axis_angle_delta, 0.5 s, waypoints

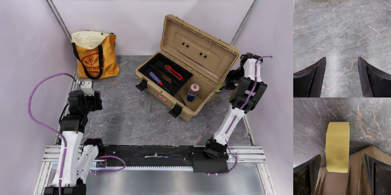R 415 -435 88, 8 14 -99, -99 8 -7, 79. L 229 310 213, 84 2 -55, 2 -100 -1, 56. Camera -166 9 954, 49 3 -87, 1 -100 -3

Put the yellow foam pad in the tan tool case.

right position: 0.6 0.4 -0.3; rotation: 0.15 -0.94 -0.30 1.7; gripper: 8.0
left position: 0.0 0.0 0.0; rotation: -0.33 -0.57 -0.75 0.2; gripper: 5.6
